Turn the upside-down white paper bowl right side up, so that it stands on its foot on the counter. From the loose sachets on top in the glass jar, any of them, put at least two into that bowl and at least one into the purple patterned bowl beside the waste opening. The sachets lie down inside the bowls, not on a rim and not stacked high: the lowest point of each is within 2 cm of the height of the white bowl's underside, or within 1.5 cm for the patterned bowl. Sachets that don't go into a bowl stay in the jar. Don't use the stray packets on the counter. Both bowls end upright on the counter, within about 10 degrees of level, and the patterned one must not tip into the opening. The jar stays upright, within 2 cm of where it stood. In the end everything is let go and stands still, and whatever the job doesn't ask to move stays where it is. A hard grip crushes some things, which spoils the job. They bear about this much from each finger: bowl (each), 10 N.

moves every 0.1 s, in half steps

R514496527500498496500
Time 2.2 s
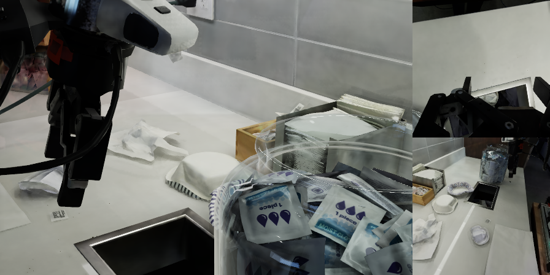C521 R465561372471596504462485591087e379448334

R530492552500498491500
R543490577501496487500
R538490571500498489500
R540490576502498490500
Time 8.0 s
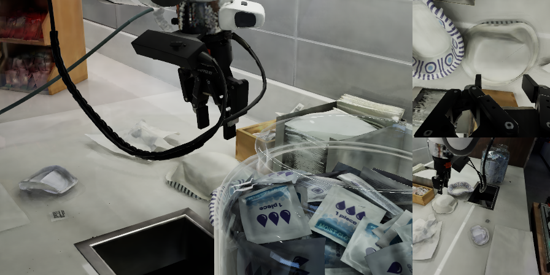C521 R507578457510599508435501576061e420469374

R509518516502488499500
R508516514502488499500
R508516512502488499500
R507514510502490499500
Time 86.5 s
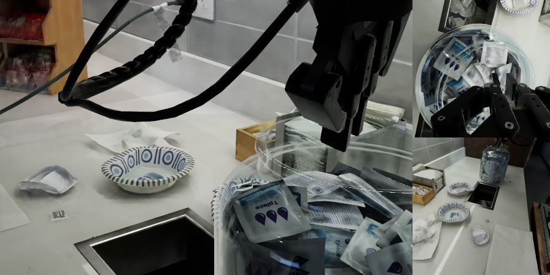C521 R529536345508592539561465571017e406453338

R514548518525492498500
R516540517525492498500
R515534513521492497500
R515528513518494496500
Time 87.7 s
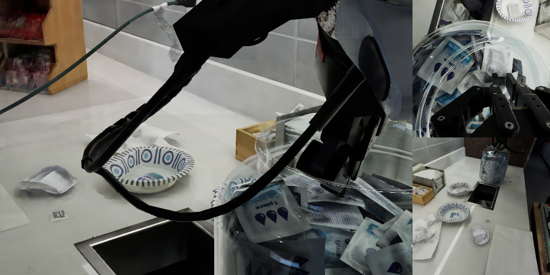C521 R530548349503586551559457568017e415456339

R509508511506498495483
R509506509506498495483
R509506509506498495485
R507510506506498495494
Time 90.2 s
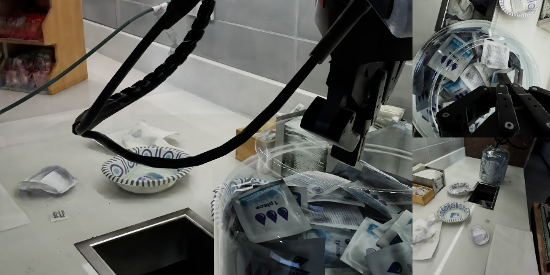C521 R530538346506590543559462571002e409454338

R483362505481510491497
R483376530490506491497
R480418559495502494498
R479456577
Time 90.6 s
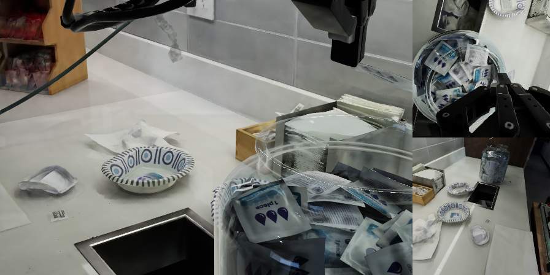C521 R529521351512592539558462572002e401451337

R480482588498500496498
R485496564
R484502562498502495498
R480504564499504492498
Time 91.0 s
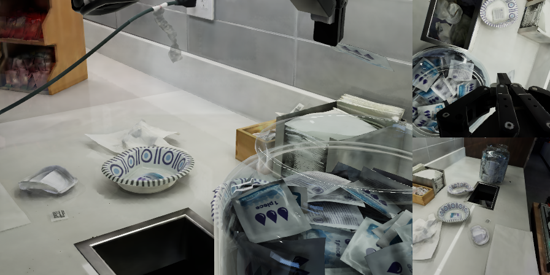C521 R528521363511591539556462574002e400451339

R476504579499504492498
R477500561499504492498
R471506563499504492498
R471512563499504492498
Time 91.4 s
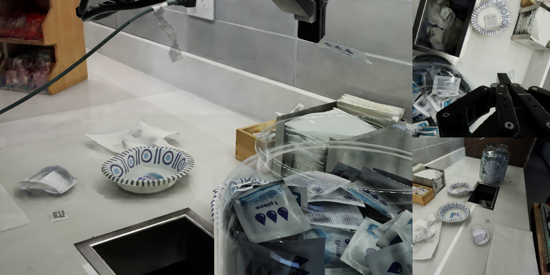C521 R527522373513591540555460574002e398450339

R466518572499504492498
R470514555499504494498
R470514559499502494498
R470516561499504494498
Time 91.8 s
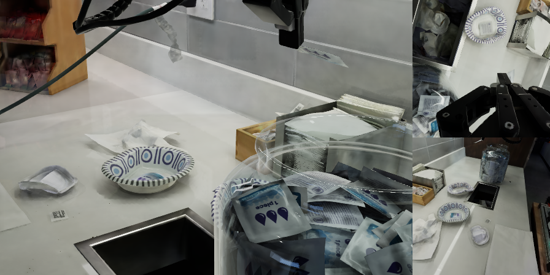C521 R524525383514591540553459574002e396450340

R468520571501504493498
R472514556501504493498
R470516561501504493498
R469514564501504493498
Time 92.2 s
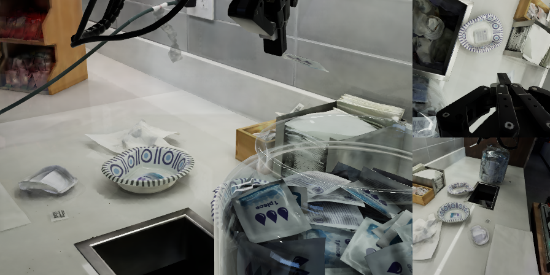C521 R521530395515590540551458575002e395450342

R468518576503504492498
R472512561503504492498
R471514563504504494498
R470514566504504494498
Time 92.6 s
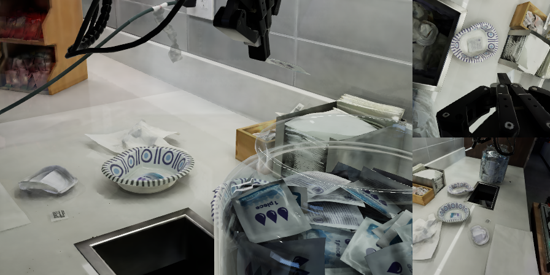C521 R518534405517590540550457576002e395450343

R468518576506504493498
R474512560504504494498
R468518560504504494498
R465524559504504494498
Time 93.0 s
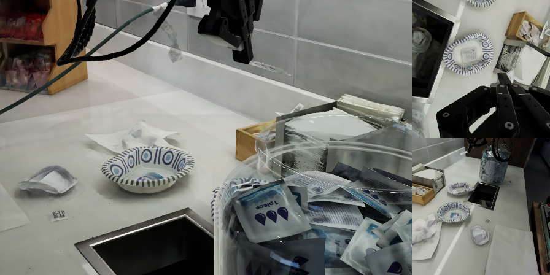C521 R514537415518590541548456576002e394450345

R458530567506504493498
R446536570506504495498
R438538567506504495498
R435538562505504496498
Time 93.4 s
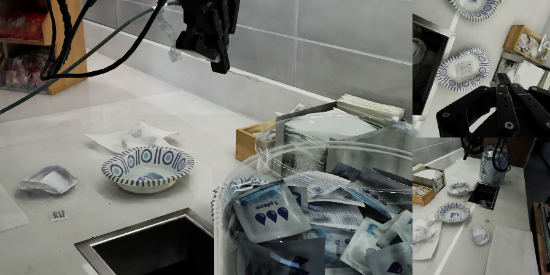C521 R507543426519589542546454576002e393450346

R451524542505506496498
R451522542505506496498
R447524543506506493498
R438528552506504493498
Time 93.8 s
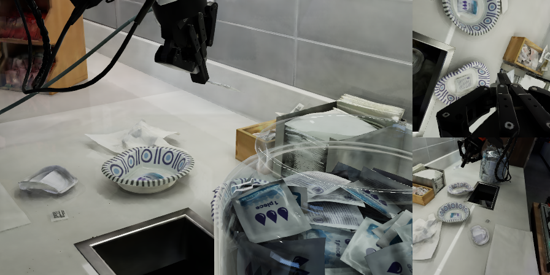C521 R500549433520588542545453576002e393450347

R448522541505504496498
R446524541505504496498
R447524543505504496498
R441530550506504495498
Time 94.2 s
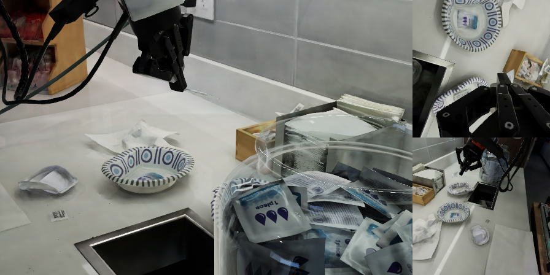C521 R492554440521588543544452576002e392450349

R452524541505504496498
R451528543505504496498
R451532543505506496498
R446538550505506496498
